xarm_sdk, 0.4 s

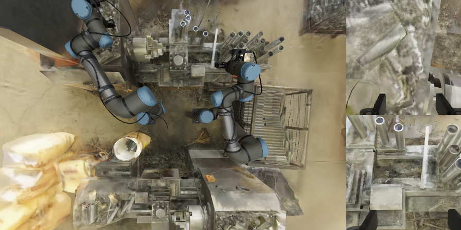R 380 -335 1344, 49 1 -87, 0 -100 -1, 87. L 646 454 1314, 39 10 -92, 22 -98 -1, 66. Camera 64 28 2137, -4 -1 -100, -2 -100 1
right.set_servo_cartesian([379.8, -335.2, 1344.2, -179.4, -29.6, -0.2])
right.set_gripper_position(847)
left.set_servo_cartesian([646.4, 454.3, 1314.4, -179.4, -23.5, 12.2])
left.set_gripper_position(638)

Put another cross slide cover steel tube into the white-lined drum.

right.set_gripper_position(848)
left.set_servo_cartesian([748.9, 304.0, 1274.4, -179.6, -25.7, -0.1])
left.set_gripper_position(642)
